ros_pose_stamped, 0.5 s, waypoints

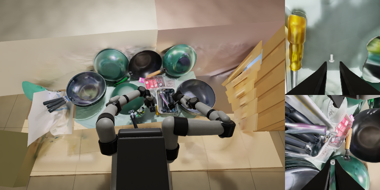R 402 -258 204, 58 41 -71, 47 54 69, 7. L 384 -92 24, -20 -3 -98, -16 99 1, 21. Camera -157 -1 1313, 46 -2 -89, -2 -100 1
right_pose: {position: {x: 0.4020, y: -0.2580, z: 0.2040}, orientation: {x: 0.353, y: 0.854, z: 0.322, w: 0.204}}
right_gripper: {position: 0.0067}
left_pose: {position: {x: 0.3838, y: -0.0921, z: 0.0241}, orientation: {x: 0.079, y: -0.991, z: 0.005, w: 0.103}}
left_gripper: {position: 0.0212}

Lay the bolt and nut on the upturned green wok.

right_pose: {position: {x: 0.4019, y: -0.2580, z: 0.2039}, orientation: {x: 0.353, y: 0.855, z: 0.322, w: 0.203}}
right_gripper: {position: 0.0040}
left_pose: {position: {x: 0.3844, y: -0.0941, z: 0.0097}, orientation: {x: 0.077, y: -0.992, z: 0.005, w: 0.102}}
left_gripper: {position: 0.0211}
